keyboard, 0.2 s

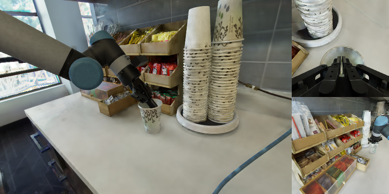R 2 218 462, 55 81 -23, -28 -8 -96, 4. Camera 327, -4 38 93, 100 10 0

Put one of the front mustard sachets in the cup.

> a1 z15
